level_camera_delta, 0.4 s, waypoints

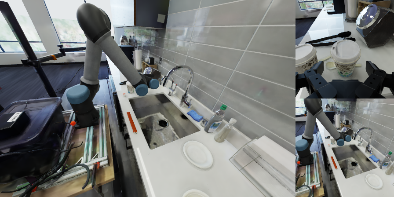R -9 430 901, -26 41 88, 96 6 26, 85. Camera 565, 3 56 83, 100 -5 0

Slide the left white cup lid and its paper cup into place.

R487546544501500502501
